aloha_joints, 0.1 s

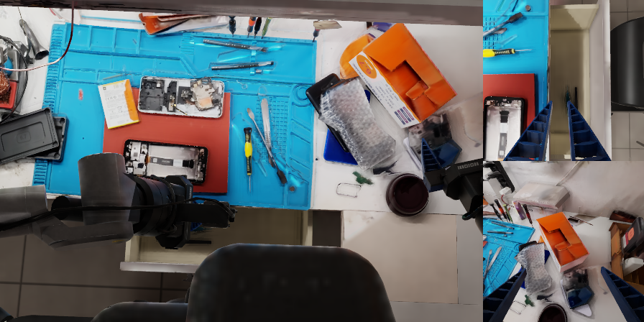R joints 19 -22 -34 -141 123 -71 70, 337 -328 225, 78 20 -60, 25 -97 1, 101. L joints -44 64 -73 -129 -126 -51 -76, 213 92 62, 2 -41 -91, -100 0 -2, 21. Camera 138 7 1120, 17 1 -99, 4 -100 0
[-0.771, 1.121, -1.282, -2.258, -2.191, -0.889, -1.333, 0.20, 0.331, -0.385, -0.587, -2.468, 2.143, -1.234, 1.226, 1.00]

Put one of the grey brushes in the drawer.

[-0.801, 1.046, -1.224, -2.116, -2.166, -0.889, -1.245, 0.20, 0.331, -0.385, -0.587, -2.468, 2.143, -1.234, 1.226, 1.00]
